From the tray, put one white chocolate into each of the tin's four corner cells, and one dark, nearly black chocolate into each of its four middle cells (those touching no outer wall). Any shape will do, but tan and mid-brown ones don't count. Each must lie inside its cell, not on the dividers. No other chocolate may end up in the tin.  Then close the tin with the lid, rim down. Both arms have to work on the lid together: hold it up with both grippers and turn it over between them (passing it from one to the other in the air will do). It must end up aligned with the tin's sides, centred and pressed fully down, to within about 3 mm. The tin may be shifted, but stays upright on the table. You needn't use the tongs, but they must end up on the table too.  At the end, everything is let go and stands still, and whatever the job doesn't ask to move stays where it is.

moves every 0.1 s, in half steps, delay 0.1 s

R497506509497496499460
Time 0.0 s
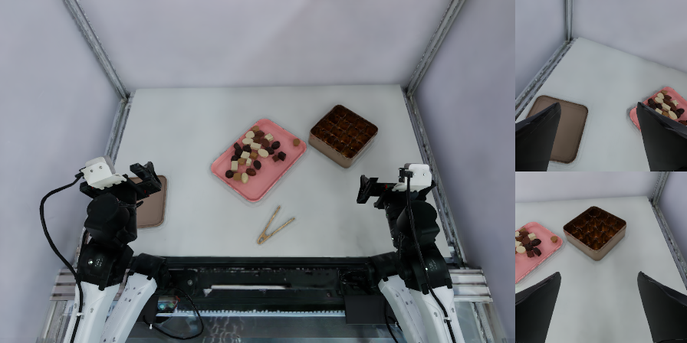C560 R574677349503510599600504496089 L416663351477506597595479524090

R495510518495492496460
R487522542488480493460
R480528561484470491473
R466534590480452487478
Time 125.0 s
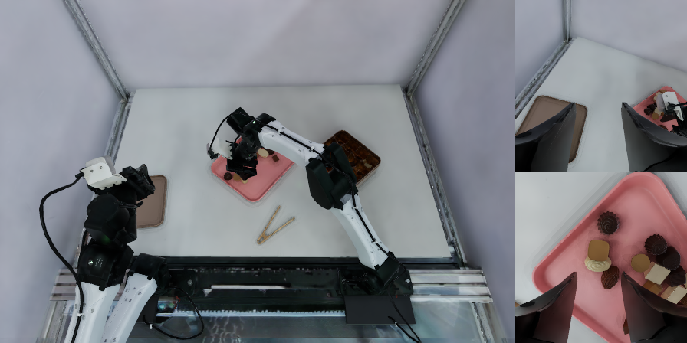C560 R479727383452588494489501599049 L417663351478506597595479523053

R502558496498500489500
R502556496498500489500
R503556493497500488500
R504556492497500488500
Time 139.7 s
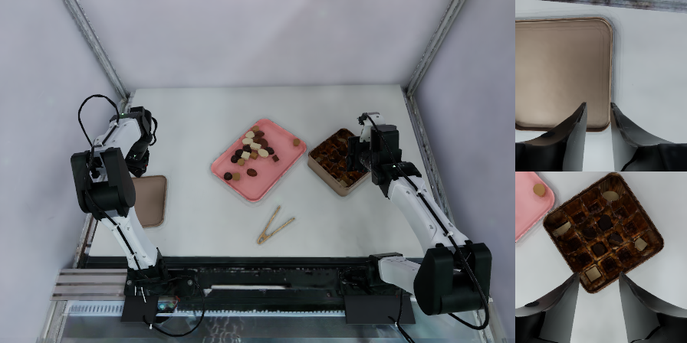C560 R567700378492563577600501510044 L391722381443582493493503600027

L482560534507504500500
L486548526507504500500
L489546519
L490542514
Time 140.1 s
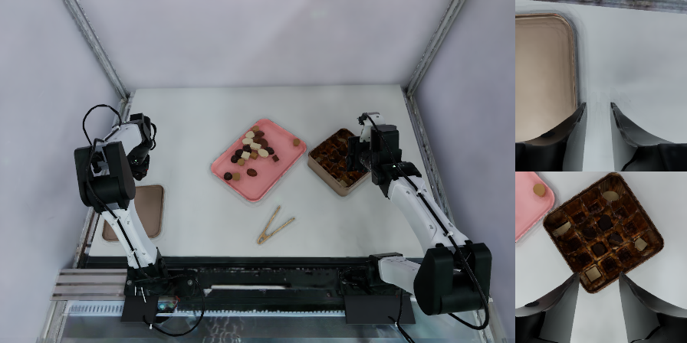C560 R567700378492563577600501510044 L388731383442582494493502600027

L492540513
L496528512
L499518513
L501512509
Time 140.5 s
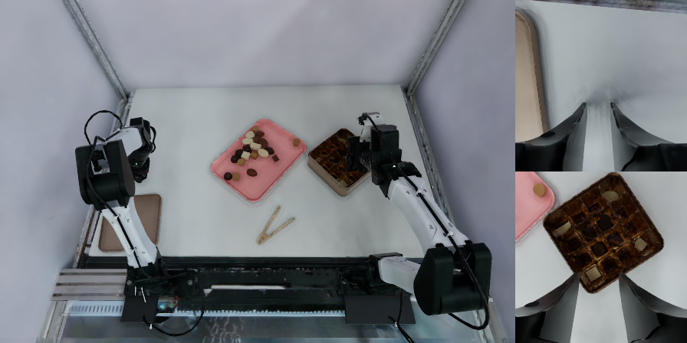C560 R567700378492563577600501510044 L386736384442581495493501600027

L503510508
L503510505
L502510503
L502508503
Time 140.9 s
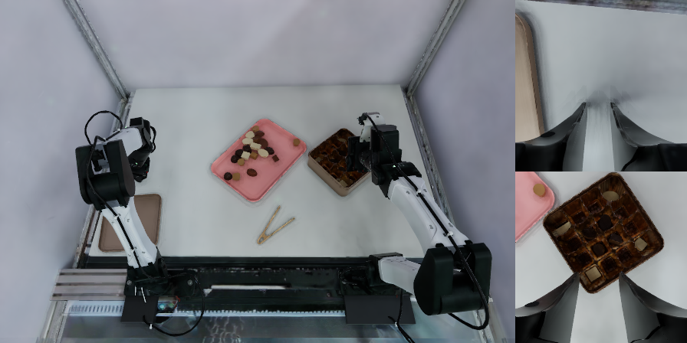C560 R567700378492563577600501510044 L386736385442581496494500600027

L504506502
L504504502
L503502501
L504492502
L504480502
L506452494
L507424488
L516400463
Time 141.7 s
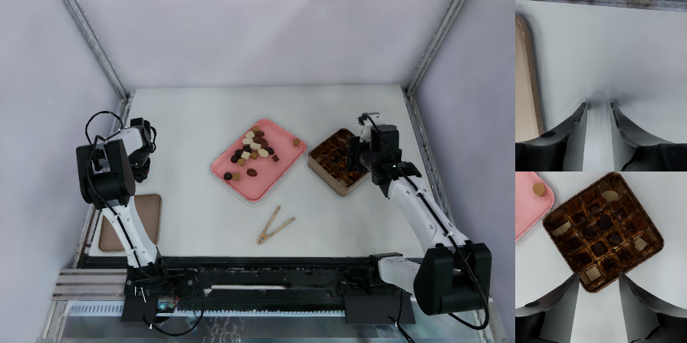C560 R567700378492563577600501510044 L386736384442581495494502600026

L523380441
L529378421507500500500
L536396399
L534426403
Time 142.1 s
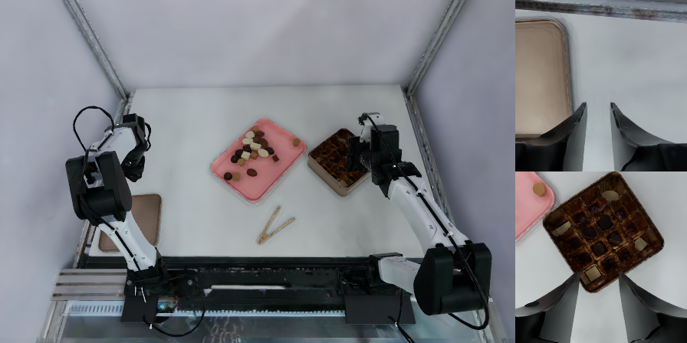C560 R567700378492563577600501510044 L388722377442581498494499600026

L534444413
L529458435
L523466451
L517474467
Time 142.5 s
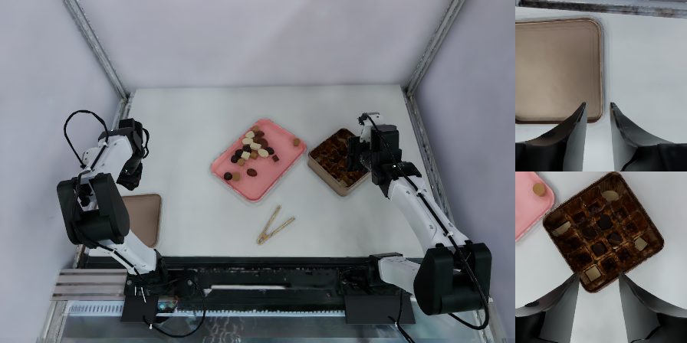C560 R567700378492563577600501510044 L391714365442582497495501600026

L513482480
L510486486
L509486489
L511486491
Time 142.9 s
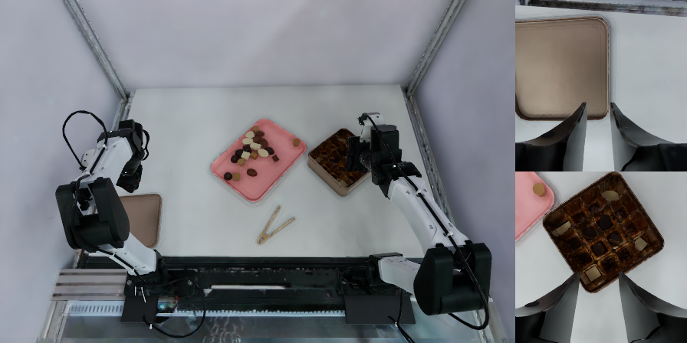C560 R567700378492563577600501510044 L392713363443582496495502600026

L509486492
L507488493
L504492495
L502496496
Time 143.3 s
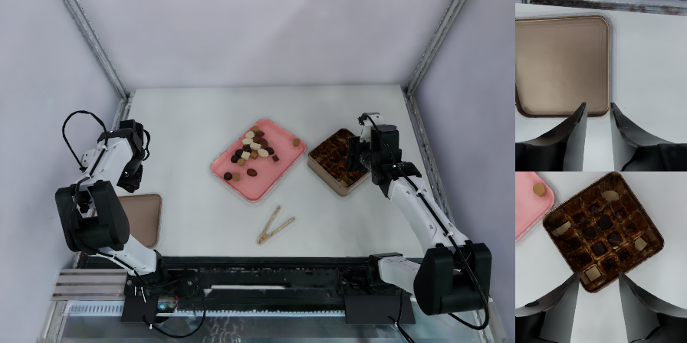C560 R567700378492563577600501510044 L393712362443582496494500600026

hold
hold
hold
hold
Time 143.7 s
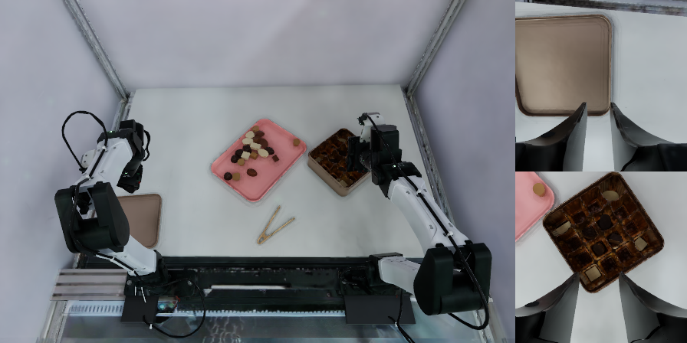C560 R567700378492563577600501510044 L393712362443582496494500600026

L495512503
L491524508
L481554518
L471576529
L464592536
L459594539
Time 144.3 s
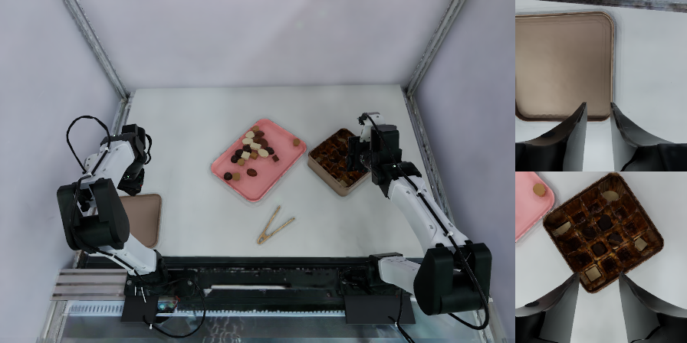C560 R567700378492563577600501510044 L392718362443582494493502600026

L466576539506504501500
L471562536507506500500
L476552528506506501500
L477548523504504499500
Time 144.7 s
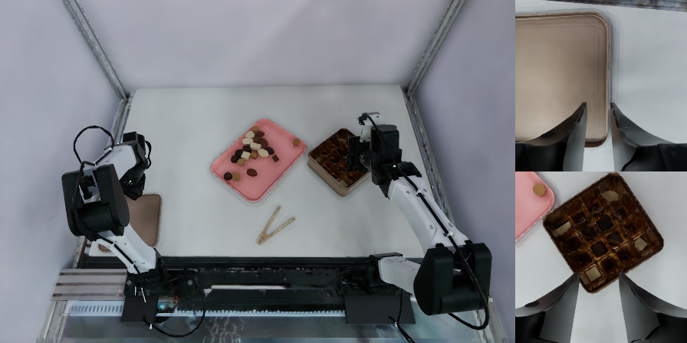C560 R567700378492563577600501510044 L388729364443582494493503600026

L479546519
L481542515
L484532513
L488522511
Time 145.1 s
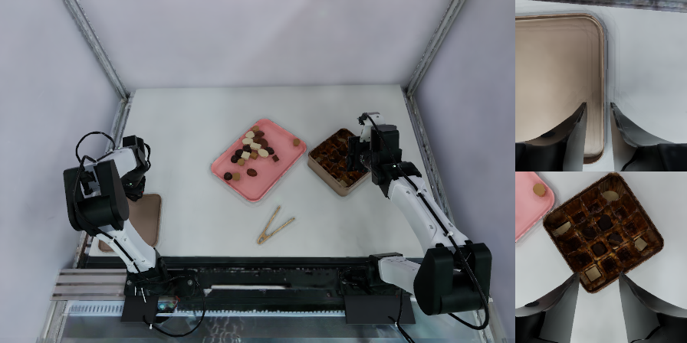C560 R567700378492563577600501510044 L386734365442582495494502600026

L491516511
L491514508
L492514506
L493514504
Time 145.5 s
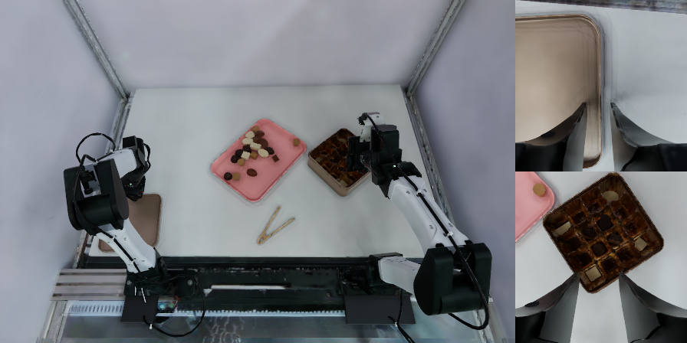C560 R567700378492563577600501510044 L386735366442582496494500600026

L495512503
L498508504
L499504503
L499504503
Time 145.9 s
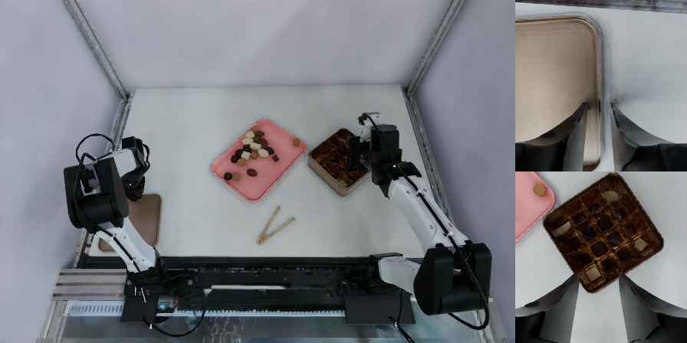C560 R567700378492563577600501510044 L385736366443582496495501600026

L499504503
L499504503502498499474
L501502502502498499474
L501502502502498499483
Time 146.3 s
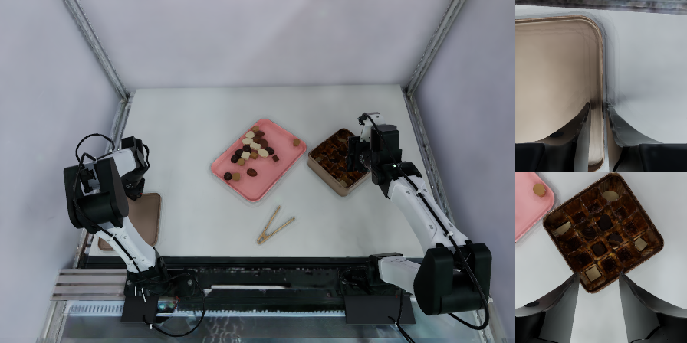C560 R567700378492563577600501510044 L385736367442582496495501600009

L505504497
L505504497
L503504498
L503504498
L505504497
L503504498
L503504498
L503504498
L503504498
L503504498
L503504498
R487498506503498501500 L503490498
R477496513507496500500 L503478498
R447490528516490502500 L507444503502500499499
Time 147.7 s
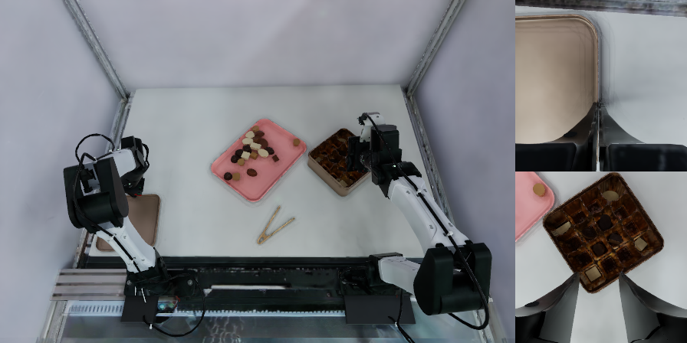C560 R567700378492564577600501510044 L385736367442581497495500600002

R423480544526486502500 L511412509505500497499
R387472558538480506500 L528378539523504495499
R368464566545478511500 L541352566541506492499
R353458557550478515500 L563342588557510489499
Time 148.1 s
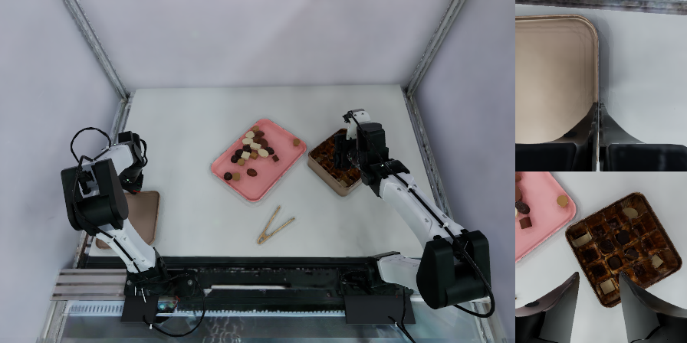C560 R555698383483556581598501520044 L386730369446584499495499600002

R344456543551480519500 L581344600564514484499
R341452521550480525500 L595350600566518480499
R341450507549480530500 L600350597568518476499
R344448486548482536500 L605342593572520474499
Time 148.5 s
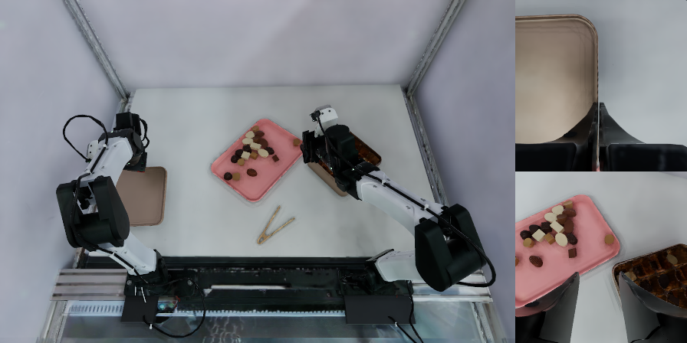C560 R530694389466537586593502536044 L397712383454585525501472596002

R349446471544482538500 L608330594577520471499
R353444449540482543500 L615320587580524469499
R361440436538480547500 L620312579582526467499
R374438418533480550500 L626306563582530465499
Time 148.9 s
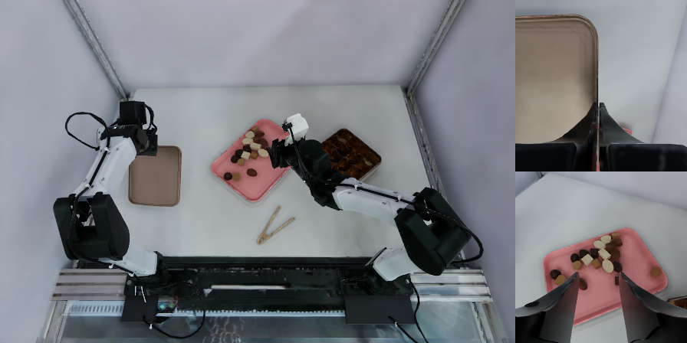C560 R504688384449515585586508550044 L413697393470580552505447585002

R385440406530480552500 L630298551584532464499
R404444405524482551500 L626302534581532463499
R420448409520484549500 L619308520577532464499
R438454443515490541500 L601332505567530467499
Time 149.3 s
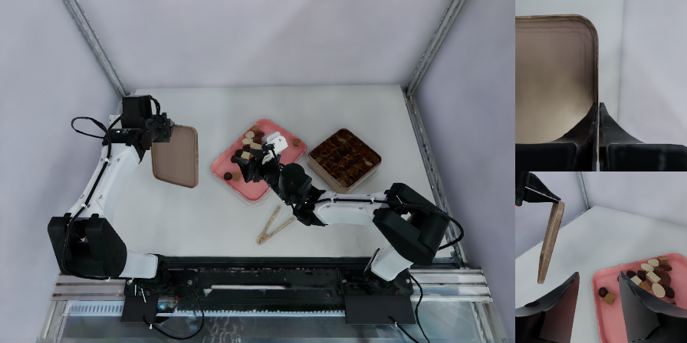C560 R483682371437492577575517564044 L431678399492565576506424565002

R447460470509492532500 L586358496558526471499
R463466495505498523500 L565386493547520476499
R469462508505500518500 L552398492540516481499
R482466502503500515500 L534410494533512485499
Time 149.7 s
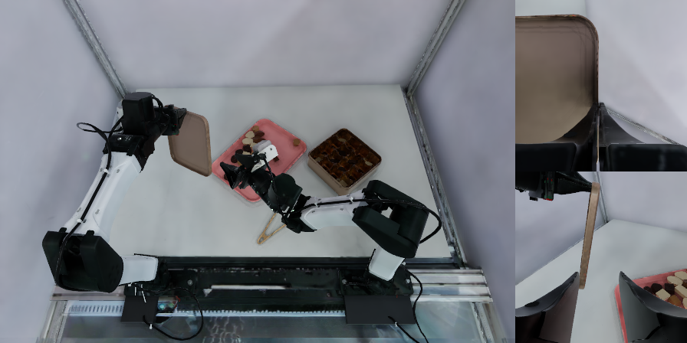C560 R474679367435482574570522568044 L442666400507550586503413550002

R491478497502500511500 L524420493529508490499
R497490492500500507500 L516426492526504492499
R499494491500500507500 L513430491524502493499
R499494491 L513432491524502493499
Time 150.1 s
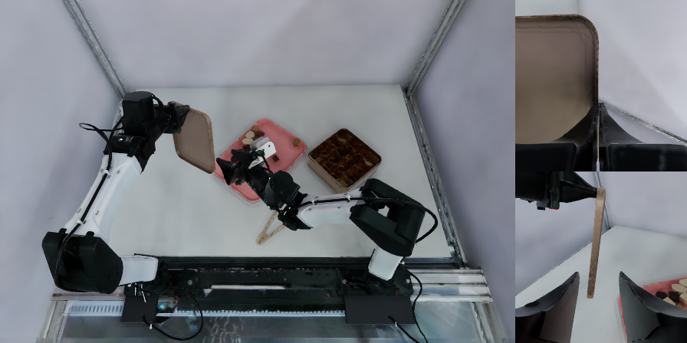C560 R473676368435479573569524568044 L444664400511547588502412547002

R499494491 L512432492523502495499
R500496493 L509438492521502496499
R498500494 L505456497515502497499
R499502496 L501476502509500499499
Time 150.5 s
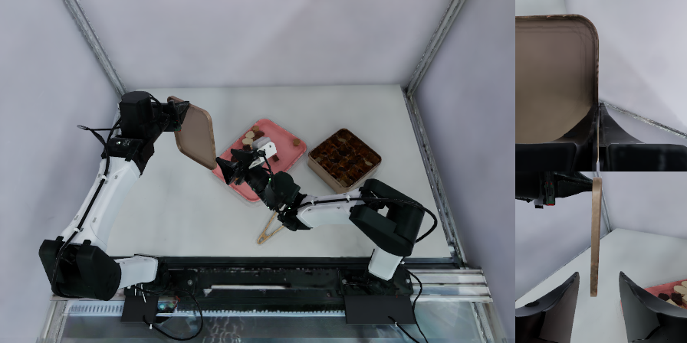C560 R472675367436477573569526568044 L445658399513539591500408540002

R501506497 L501494504
R501508497 L502502503
R502508499 L499504503
R502508499 L499504503
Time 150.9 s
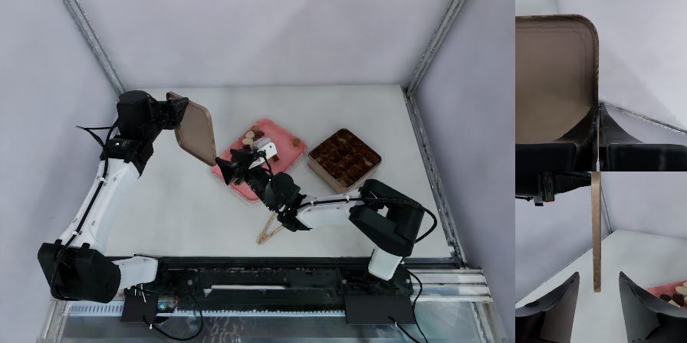C560 R472674367436476573568526568044 L445655399513536592500407537002

R502508499 L499504503
R502508499 L499504503
R502508499 L499504503
R502506499 L499504503
R500504500 L499504503
hold
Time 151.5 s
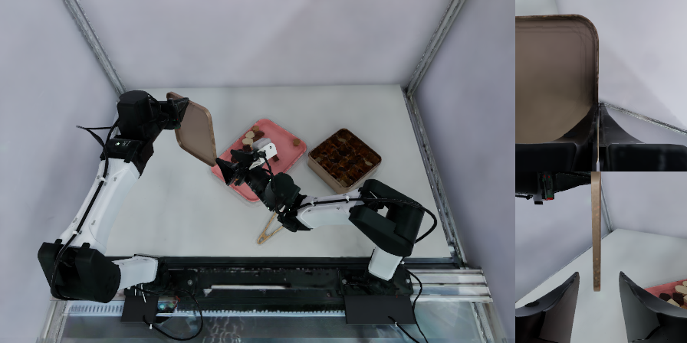C560 R472675367436476573569526568044 L445655399513537592500407537002

hold
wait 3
R491498508
R481494515
R467488527498500501500
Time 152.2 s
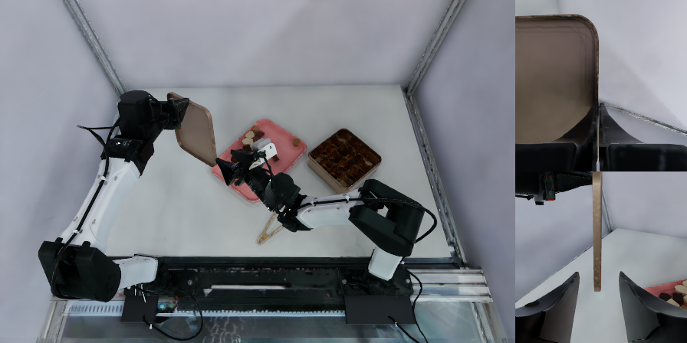C560 R472675367436477573569526568044 L445656399513537592500407537002

R455474537
R455466544
R462468544
R472476540
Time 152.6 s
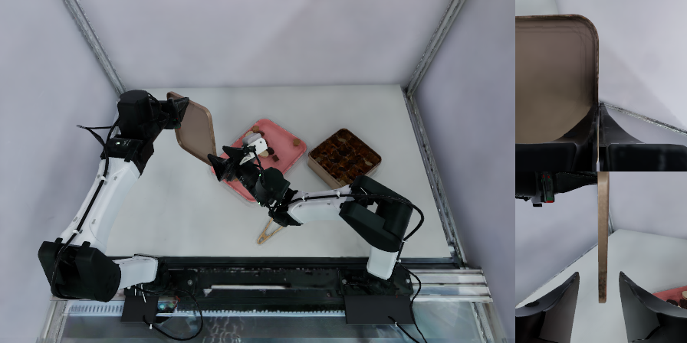C560 R466674371436477573568527568044 L445655399513537592500407537002

R478480539
R486482529
R492482520
R496484515
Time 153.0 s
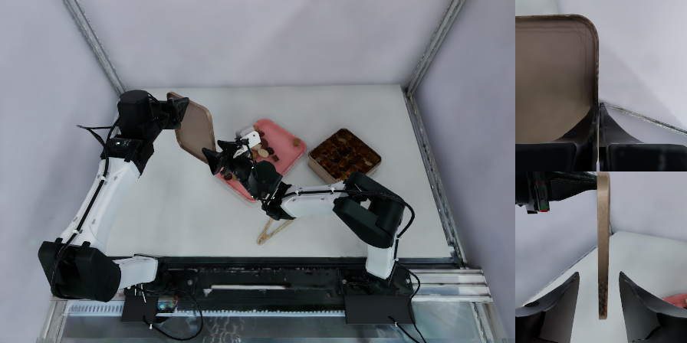C560 R463674374437478574569527567044 L445655399513537592500407537002

R496482512
R497482514501500504460
R497480514501500504460
R498482511501500504470
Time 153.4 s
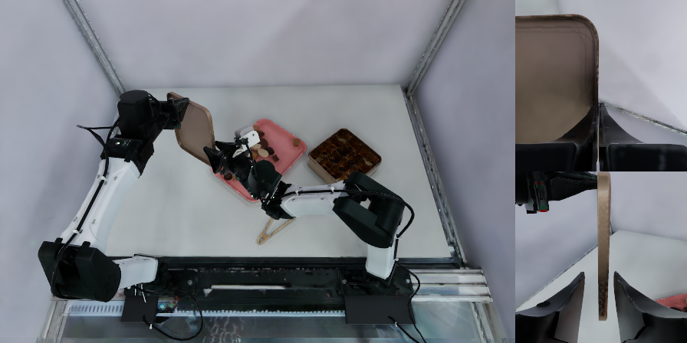C560 R463673375436478574569527567021 L445655399513537592500407537002

R498486508501500502490
R499490506501500502490 L503506498
R501490504499500503490 L503506498
R502490503 L505506497
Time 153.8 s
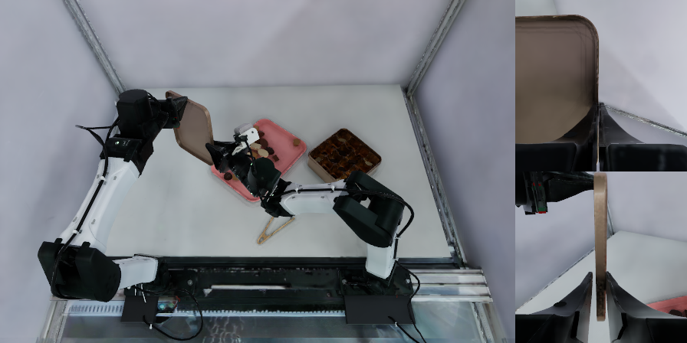C560 R462673376436478574568527568012 L445655399511536593499407537002

R501492502 L505508497
R503492501 L507508496
R503492501 L507508496
R503492501 L507508496
R503492501 L505508497
R503492501 L505508497
R502492499 L505508497
R500492500 L505508497
R500492500 L505508497
R500492500 L505506497
R500492500 L505506497
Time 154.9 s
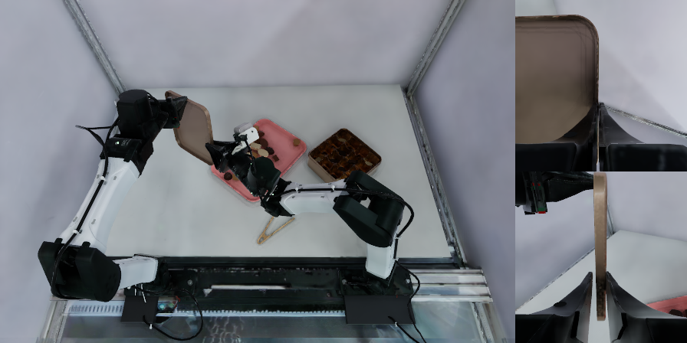C560 R462673376436479574568527568012 L444655399511536593499407536002

R502490499 L505504497
R502490499 L505504497
R502490499 L505504497497504499517
R502490499 L505504497497504499517
R502492499 L505504497497502499515
R499498496 L489504502499494503500
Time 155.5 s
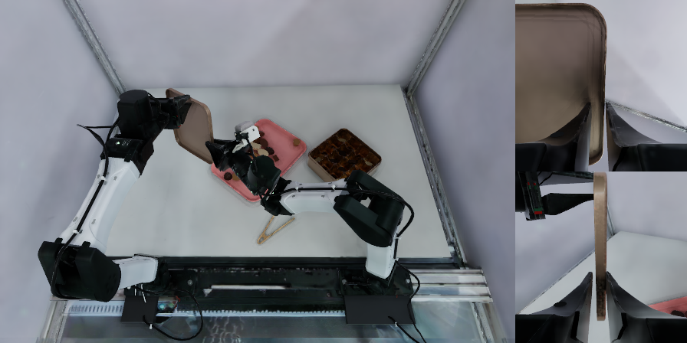C560 R462672377436478574568530567012 L447655399516536592499407537017

R499500496 L483504504499492503500
R499500496 L485504503499492503500
R499500496 L486504504499492503500
R499500496 L477500494499492503500
R499500496 L468498485499492503500
L452490464499494503500
L442482445
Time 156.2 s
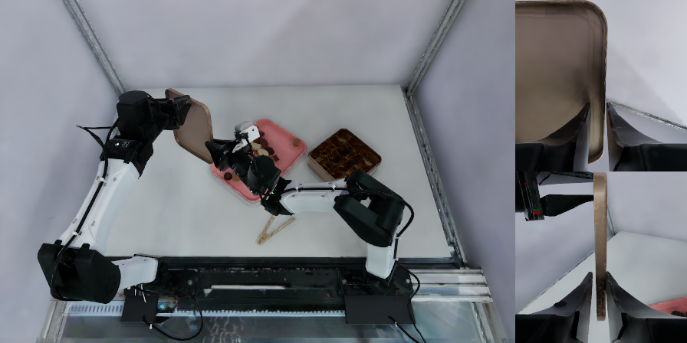C560 R462672376436478573568529568012 L446655397516536592499407537018

R506500501 L439478430502498511536
R506502501 L450476421505502518536
R512502507501506494490 L468484423511506538526
R519500511501510487490 L477498426515508555500
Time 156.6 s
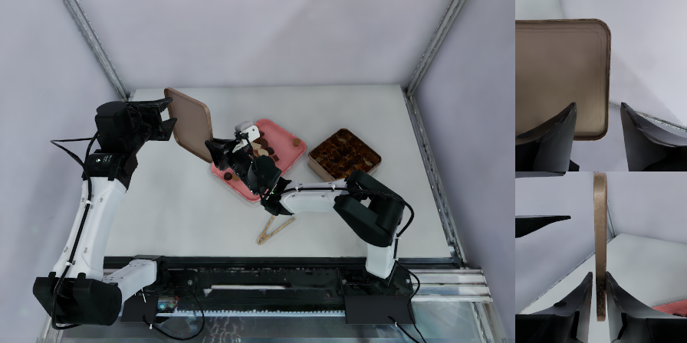C560 R462671376436477573568528568012 L438652387512536593502407536052

R537492523505520475490 L473512427519506576500
R554484531506526465490 L466518427522504591500
R583476548509540448490 L455518424524500602500
R604474563510548436490 L444516427524496609500
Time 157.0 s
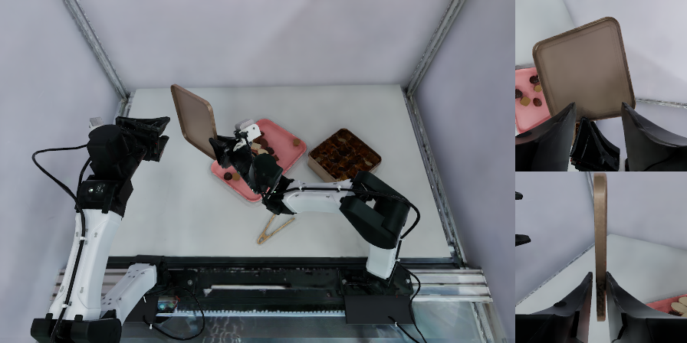C560 R466669378440479577575520563012 L435654373507531595532409527053

R619486567509556422490 L432520430522490613500
R629498564506558415490 L425524434520486614500
R634522553501556408490 L421522442516482607500
R639540547498554403490 L421520449511480600500
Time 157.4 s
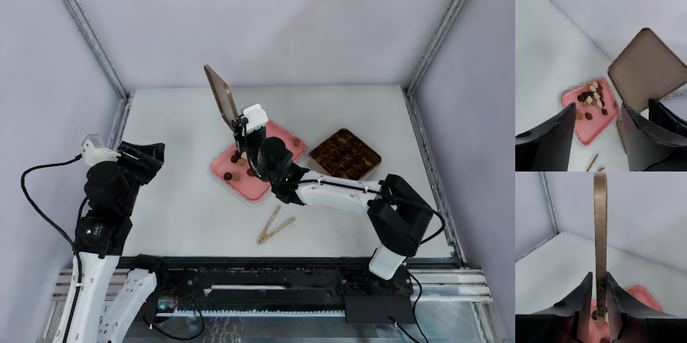C560 R483662387456488589590491543012 L429659360496520598572433516053

R644552536493552399490 L427508462511480586500
R646558528492552397490 L435502467511480574500
R649570514488548398490 L447494478509482557500
R649584504485546397490 L458486484509486542500
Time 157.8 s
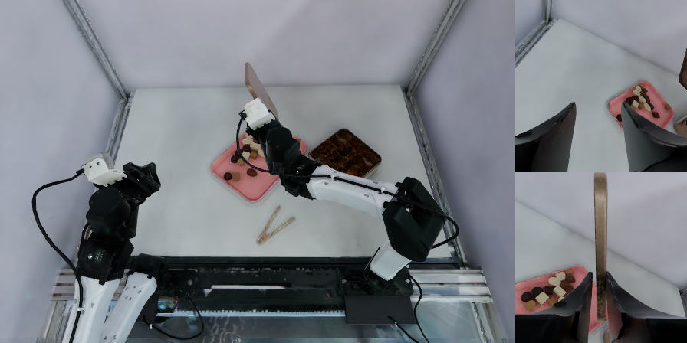C560 R502664393478500597586454520012 L421665352485513598592466519053

R653606495478546395490 L468476495509488525500
R651612489475544394490 L476474499510490515500
R646620482472542396490 L483472504510492508500
R644620474470542397490 L486474504511492505500
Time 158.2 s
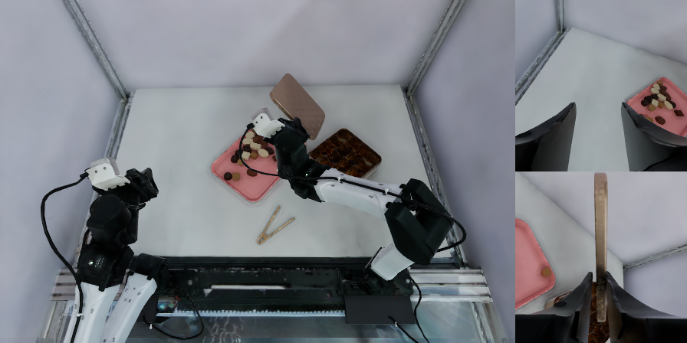C560 R523675393500510599561421508012 L419666351482511598596478520053

R632618470471538406490 L486474504511492502500
R617616470473536412490 L488474503510492501500
R592614475477530429490 L491474504510494501500
R573612480479524442490 L492480503507496500500
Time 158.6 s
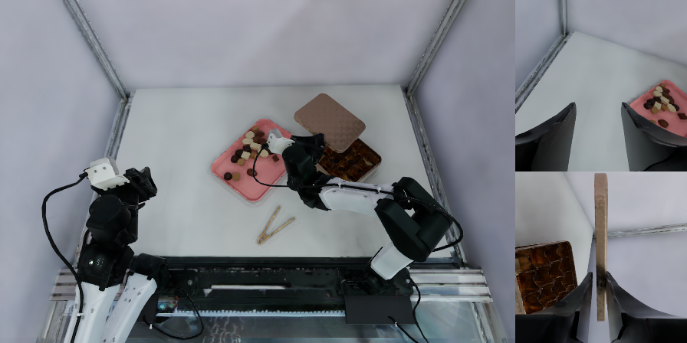C560 R540690390522516596525404510012 L418665351480508598596480521053

R552598485485518459490 L496486501
R539584486490514473490 L498492501
R528570488492510481490
R524560489494508487490
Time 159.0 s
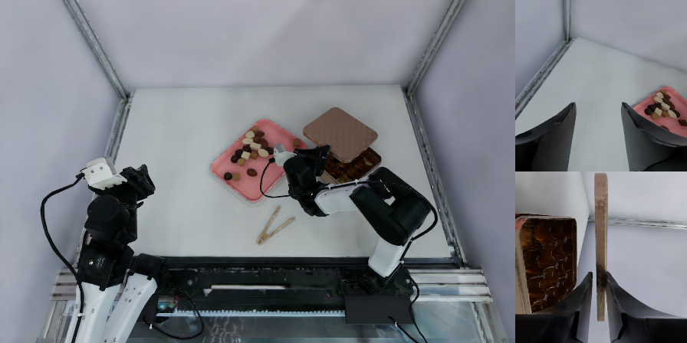C560 R546702388531516594508401515012 L417663351478506597595479523053

R522544490493508490490
R522536490493508490490
R522530490491508489490
R521532488491506489490
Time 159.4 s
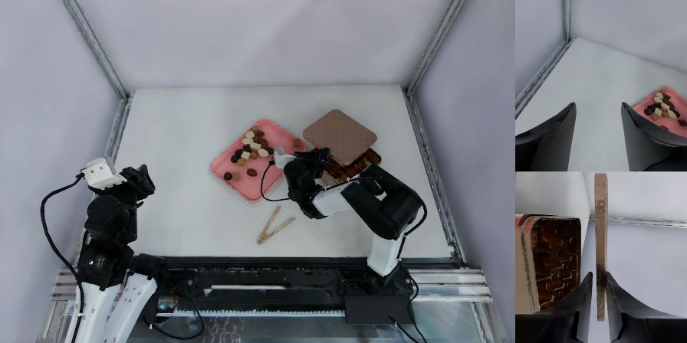C560 R546705389531515594508401513012 L417663351478506597595479523053

R523534487489506488490
R521536488489506488490
R519532490489506488490
R513522494492504491490
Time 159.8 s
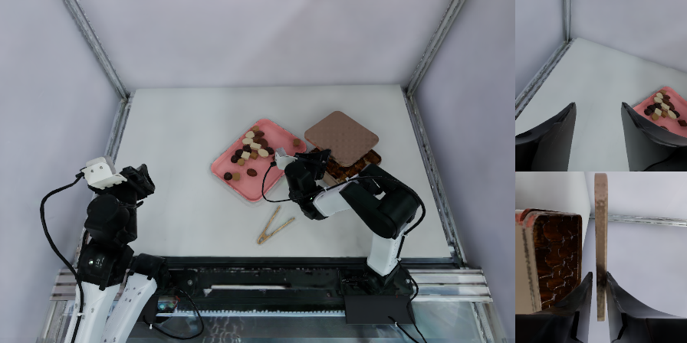C560 R548707388533515593506401514012 L417663351478505597595479523053

R507510496495502496490
R502504496
R502504496
hold
